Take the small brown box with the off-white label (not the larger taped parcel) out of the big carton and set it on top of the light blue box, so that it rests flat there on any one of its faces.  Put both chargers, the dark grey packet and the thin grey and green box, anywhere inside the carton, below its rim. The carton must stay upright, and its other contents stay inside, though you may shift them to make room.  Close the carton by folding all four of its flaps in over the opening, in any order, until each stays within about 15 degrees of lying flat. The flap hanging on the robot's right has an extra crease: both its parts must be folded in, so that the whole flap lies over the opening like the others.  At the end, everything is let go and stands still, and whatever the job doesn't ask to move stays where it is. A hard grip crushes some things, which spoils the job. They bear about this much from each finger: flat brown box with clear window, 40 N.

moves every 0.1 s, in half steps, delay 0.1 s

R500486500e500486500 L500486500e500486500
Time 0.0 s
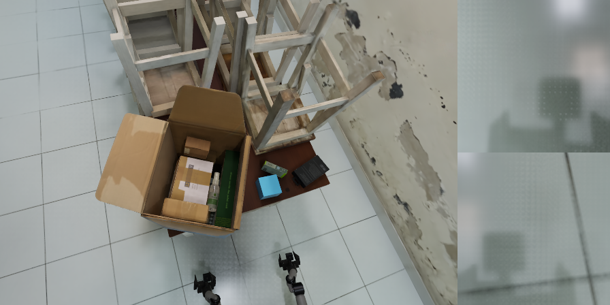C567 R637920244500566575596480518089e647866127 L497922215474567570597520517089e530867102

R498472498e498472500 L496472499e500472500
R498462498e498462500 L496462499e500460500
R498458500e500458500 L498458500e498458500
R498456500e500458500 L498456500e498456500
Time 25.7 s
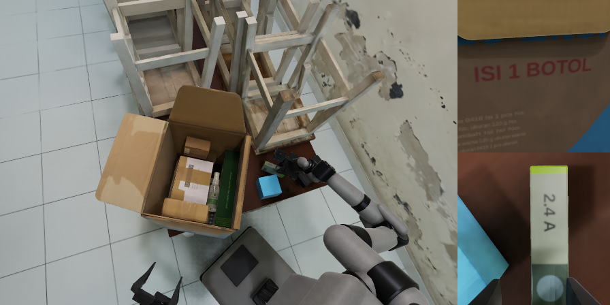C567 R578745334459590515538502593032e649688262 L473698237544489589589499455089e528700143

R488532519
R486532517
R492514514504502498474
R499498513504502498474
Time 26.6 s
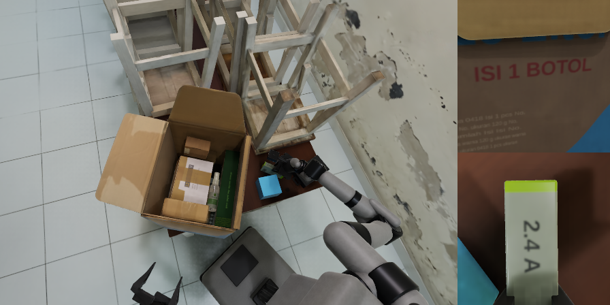C567 R576752336461591515538501592014e646689266 L473698237544489589589499455089e529700143

R500496503
hold
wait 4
R501466501
R500434500
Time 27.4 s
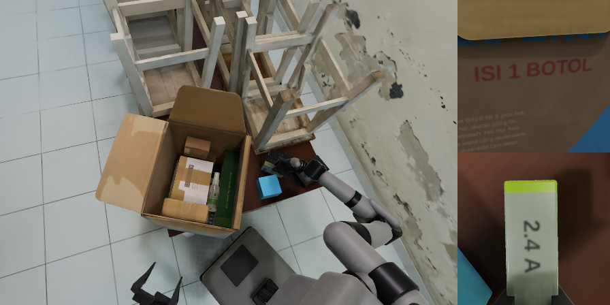C567 R576751338462591517539499592014e646688266 L473698237544489589589499455089e529700143

R494402492497492506490
R492392476493486510490
R492386468494478521490
R484392452491468533490
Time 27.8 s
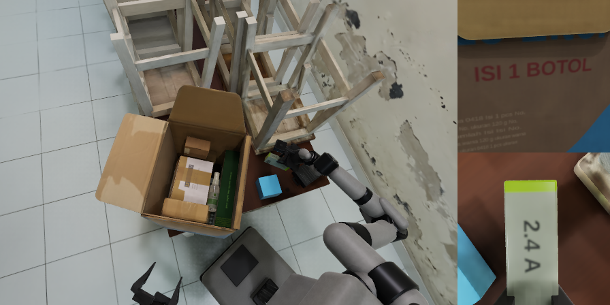C567 R576729339455588517535500594014e649685265 L473698237544489589589499455089e529700143

R485398445491462538490
R485396445491462541490
R486390451491462541490
R486386454491464541490
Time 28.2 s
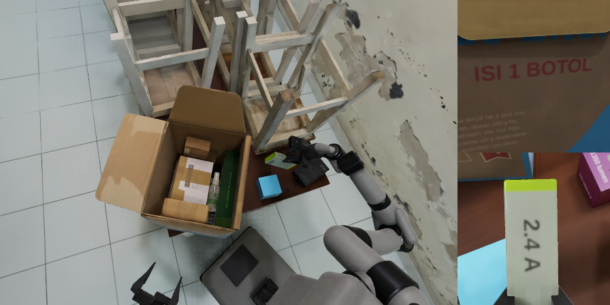C567 R572705330431572499508509599014e651685259 L473698237544489589589499455089e529700143

R486380462494466541490
R483374462497464541490
R475376463498468540490e499482527
R468376464498472537490e503472535
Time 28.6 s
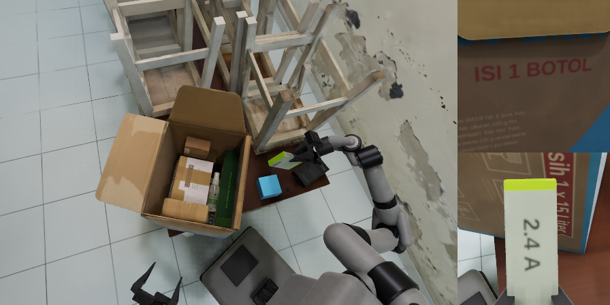C567 R569681322416549478481511598014e649686260 L473698237544489589589499455089e529700143

R456388467499476527490
R448388468499480524490
R432390470501486520490
R425396471500492514490e485458566
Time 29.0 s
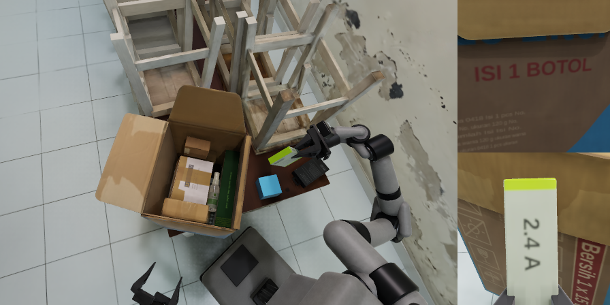C567 R560657316411531466466505594014e647682269 L473698237544489589589499455089e529700143

R415404467500496508490e485444571
R410414470500500503490
R403422469501502499490
R401418474504506498490
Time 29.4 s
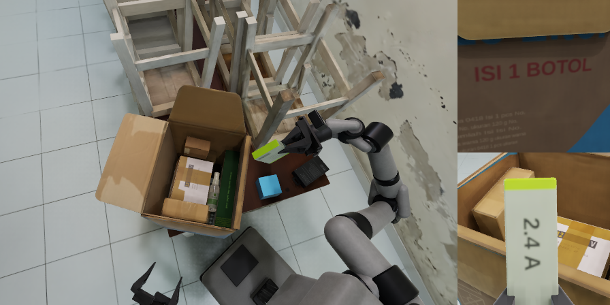C567 R543639312409524467466504594014e642672283 L473698237544489589589499455089e528700143

R399422471508506494490
R397428469510504490490
R398454465520494475490
R400474467530486465490
